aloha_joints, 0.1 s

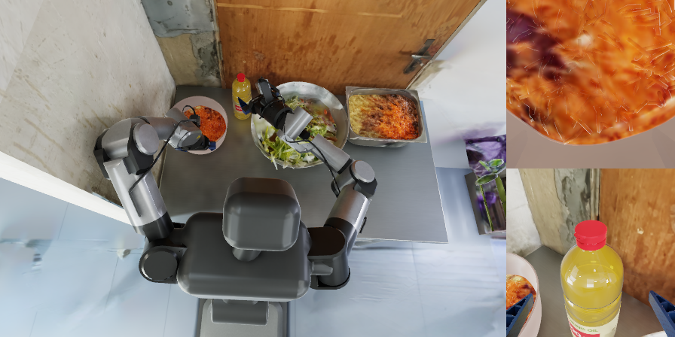R joints -67 -44 51 -88 139 -32 121, 616 17 244, 73 57 -37, 62 -79 0, 100. L joints 51 168 32 -101 -53 -28 -135, 422 229 94, 18 2 -98, 10 -100 -1, 101. Camera -41 -11 1164, 34 0 -94, 5 -100 1
[0.887, 2.935, 0.553, -1.769, -0.928, -0.496, -2.365, 1.00, -1.177, -0.769, 0.894, -1.529, 2.433, -0.557, 2.111, 0.99]

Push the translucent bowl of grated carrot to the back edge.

[0.918, 2.953, 0.565, -1.696, -0.935, -0.478, -2.355, 1.00, -1.177, -0.769, 0.894, -1.529, 2.433, -0.557, 2.111, 1.00]
